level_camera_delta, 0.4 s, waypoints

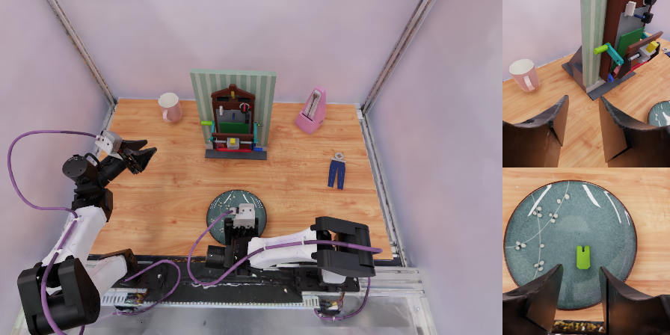R -11 846 268, -1 51 86, 100 0 1, 45. L -295 660 456, 62 -4 79, 79 1 -62, 38. Camera 917, 2 86 50, 100 -2 0

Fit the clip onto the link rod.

R503535522501499499501 L500500500500500500499
